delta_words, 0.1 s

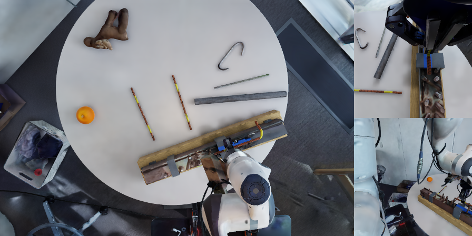R 176 911 -236, 1 100 2, 35 1 -94, 8. Camera 1100, -1 99 -13, 100 1 0

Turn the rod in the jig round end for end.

R left 4 up 39 near 5 tipnear 1 tipleft 1 close 8
